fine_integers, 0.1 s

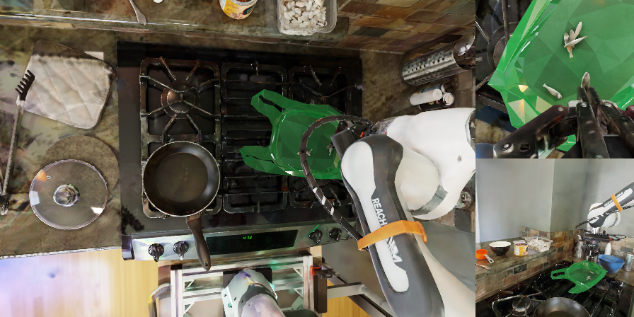R 483 -192 164, 0 -1 -100, 89 45 0, 6. Camera 452 209 770, -1 -21 -98, 0 -98 21
48278,-19224,16389,16449,26689,-95,584

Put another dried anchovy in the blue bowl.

48011,-19478,16484,16255,26917,-69,0
